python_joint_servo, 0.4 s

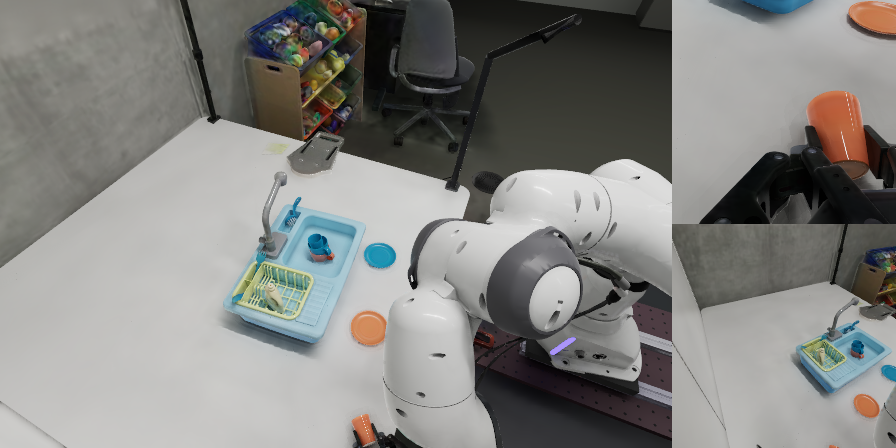R joints 35 70 36 -103 -85 85 -9, 319 330 23, 58 -65 -49, -73 -68 5, 36. Camera 295 543 907, 27 -62 -74, -92 -40 0
arm.servo_j([0.610, 1.229, 0.625, -1.800, -1.487, 1.476, -0.150])
arm.gripper.move(0.036)

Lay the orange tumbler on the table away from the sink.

arm.servo_j([0.640, 1.224, 0.604, -1.784, -1.507, 1.497, -0.127])
arm.gripper.move(0.062)
